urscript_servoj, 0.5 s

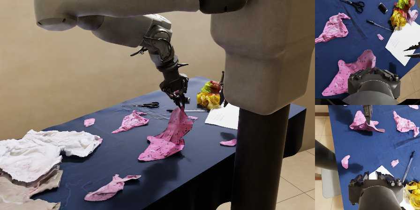R joints 43 6 -114 131 41 -35 -21, 256 -188 91, 10 37 -93, 97 -25 0, 23. L joints -21 -50 82 -117 -137 30 -42, 294 -11 117, -1 -38 -92, -48 -81 34, 10. Camera -498 880 625, 66 -65 -39, -70 -71 0
servoj([0.7495, 0.1088, -1.9940, 2.2874, 0.7101, -0.6076, -0.3598]) # right
rq_move(190) # right
servoj([-0.3624, -0.8803, 1.4279, -2.0433, -2.3839, 0.5155, -0.7401]) # left
rq_move(225) # left

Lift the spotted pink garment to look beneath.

rq_move(192) # right
servoj([-0.3108, -1.0411, 1.4581, -2.0069, -2.4132, 0.3521, -0.9403]) # left
rq_move(255) # left
